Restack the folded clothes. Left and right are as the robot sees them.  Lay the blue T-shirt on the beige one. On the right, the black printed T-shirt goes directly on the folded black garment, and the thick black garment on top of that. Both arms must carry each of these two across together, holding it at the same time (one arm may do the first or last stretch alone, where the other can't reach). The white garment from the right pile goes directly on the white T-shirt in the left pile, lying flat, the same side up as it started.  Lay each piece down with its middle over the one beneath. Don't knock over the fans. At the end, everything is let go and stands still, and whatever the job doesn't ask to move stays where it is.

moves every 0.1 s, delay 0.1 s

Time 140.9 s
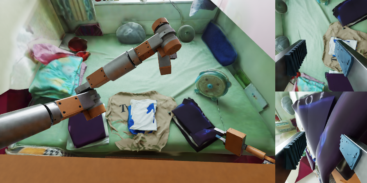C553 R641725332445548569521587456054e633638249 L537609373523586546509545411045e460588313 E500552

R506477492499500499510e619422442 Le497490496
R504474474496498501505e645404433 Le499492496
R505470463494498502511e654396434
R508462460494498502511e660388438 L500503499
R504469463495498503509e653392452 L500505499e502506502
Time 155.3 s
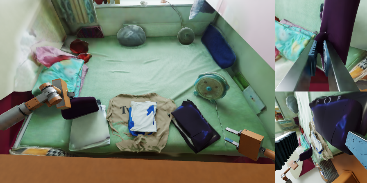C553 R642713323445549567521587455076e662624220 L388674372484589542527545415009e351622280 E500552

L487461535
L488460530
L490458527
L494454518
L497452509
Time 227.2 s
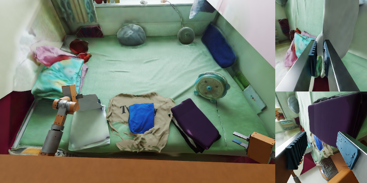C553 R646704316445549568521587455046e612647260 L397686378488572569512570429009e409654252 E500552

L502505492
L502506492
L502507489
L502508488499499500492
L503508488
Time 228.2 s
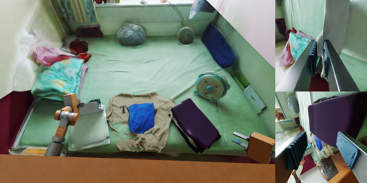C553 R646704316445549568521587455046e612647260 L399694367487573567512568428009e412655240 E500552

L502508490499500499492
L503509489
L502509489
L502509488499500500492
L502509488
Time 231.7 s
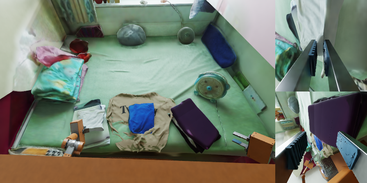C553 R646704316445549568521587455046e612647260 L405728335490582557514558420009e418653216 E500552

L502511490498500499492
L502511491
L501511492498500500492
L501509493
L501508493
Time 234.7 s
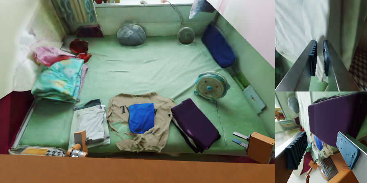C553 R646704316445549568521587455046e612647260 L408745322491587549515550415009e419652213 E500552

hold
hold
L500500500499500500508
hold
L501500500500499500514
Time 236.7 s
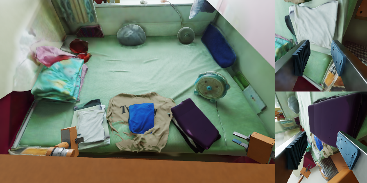C553 R646704316445549568521587455046e612647260 L409706313492587548517549414033e422648200 E500552

hold
hold
hold
hold
hold
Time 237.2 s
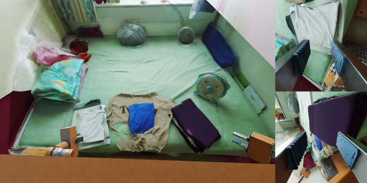C553 R646704316445549568521587455046e612647260 L409706313491587548517549414033e422648199 E500552

hold
hold
hold
hold
hold
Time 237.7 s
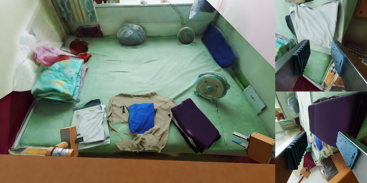C553 R646704316445549568521587455046e612647260 L409706313491587548517548414033e422648199 E500552

hold
hold
hold
hold
hold
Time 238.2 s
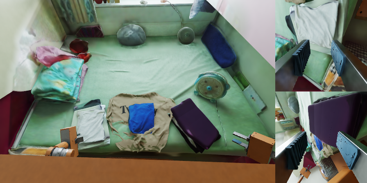C553 R646704316445549568521587455046e612647260 L409706313491587548517548414033e422648199 E500552

done
